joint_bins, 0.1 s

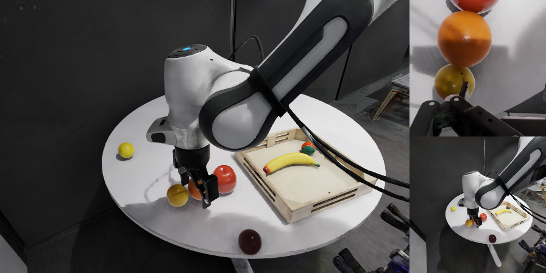R joints 7 42 26 -102 -26 139 -44, 562 333 79, 0 1 -100, -100 -2 0, 88. Camera 199 536 531, 69 -45 -56, -56 -82 -3

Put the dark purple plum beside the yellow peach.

126 122 129 118 128 133 130 255
